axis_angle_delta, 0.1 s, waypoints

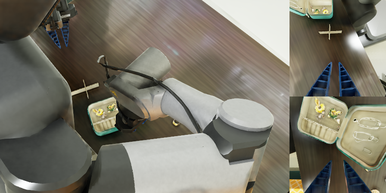R 248 -59 62, 1 7 -100, 100 10 1, 25. L 224 268 104, -18 -47 -86, -94 34 0, 15. Camera 32 -357 955, 28 35 -89, 78 -62 0

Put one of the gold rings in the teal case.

right position: 1.7 -1.0 0.1; rotation: -0.28 0.08 0.96 1.0; gripper: 3.0
left position: 0.0 0.0 0.0; rotation: 0.06 -0.72 -0.69 0.6
